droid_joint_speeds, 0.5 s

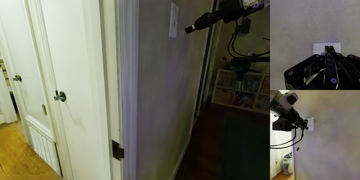R joints 69 -34 -63 -140 45 198 -69, 631 -68 298, 90 14 -42, -14 99 2, 0. Camera 394 517 236, 64 -70 -32, -74 -67 1

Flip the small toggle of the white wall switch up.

[0.09, -0.06, -0.06, 0.01, -0.05, 0.08, -0.02, 1.00]
